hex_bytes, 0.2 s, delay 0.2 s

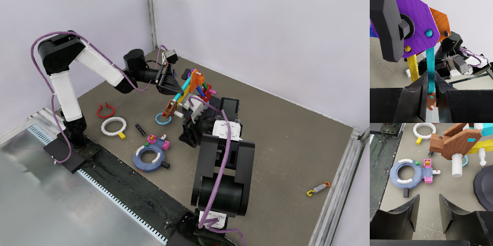R -5 639 550, -78 39 48, 52 -3 86, 37. L -18 550 675, 93 -6 -35, -19 -92 -34, 11. Camera 776, 0 73 68, 100 1 0

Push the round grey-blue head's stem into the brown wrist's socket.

70871287581D8638128F58048047E77ED7E47E8FFF
